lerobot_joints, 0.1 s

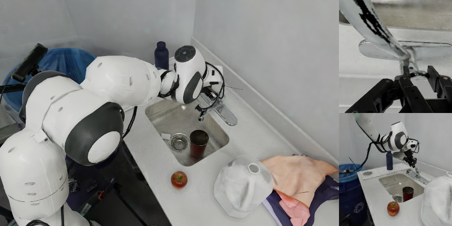R joints 0 18 2 -113 -17 158 27, 719 16 139, 47 -8 -88, 18 98 1, 32. Camera 119 -313 874, 44 42 -79, 69 -72 0
{"j1.pos": -0.1, "j2.pos": 17.7, "j3.pos": 1.5, "j4.pos": -113.3, "j5.pos": -17.3, "j6.pos": 158.1, "j7.pos": 26.8, "grip.pos": 36}

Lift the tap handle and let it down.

{"j1.pos": 0.1, "j2.pos": 17.6, "j3.pos": 1.4, "j4.pos": -114.3, "j5.pos": -17.2, "j6.pos": 158.1, "j7.pos": 26.8, "grip.pos": 64}
